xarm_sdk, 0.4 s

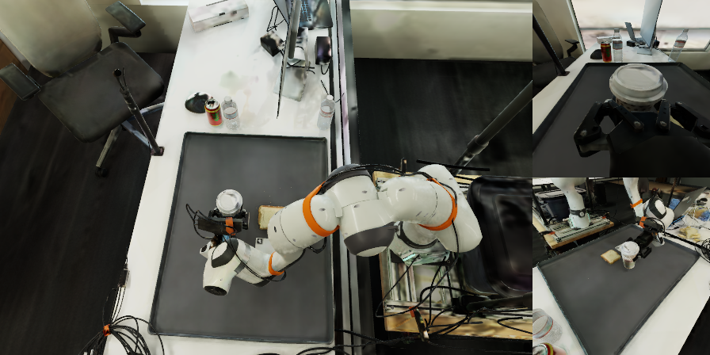R 638 -71 106, 1 -93 -35, -100 -1 -1, 76. Camera 473 392 1272, 3 -45 -89, -100 -6 -1
arm.set_servo_cartesian([638.4, -71.2, 105.9, -179.0, -69.2, -90.4])
arm.set_gripper_position(735)

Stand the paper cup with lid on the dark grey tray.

arm.set_servo_cartesian([635.9, -70.7, 105.9, -181.2, -68.9, -89.0])
arm.set_gripper_position(736)
